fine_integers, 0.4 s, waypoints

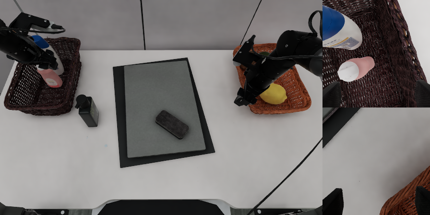R 364 -252 124, 11 16 -98, 83 -56 0, 73. L 446 359 174, 34 -7 -94, -31 -95 -4, 76. Camera -3 2 688, 49 0 -87, 0 -100 0
36398,-25174,12440,-26846,-14290,-2604,7302,44581,35890,17418,30396,-4924,5567,7578

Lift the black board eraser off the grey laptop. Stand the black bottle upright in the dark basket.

33076,-14212,10425,-27077,-13722,-3357,7840,39388,29824,18220,27460,-12767,3862,8480
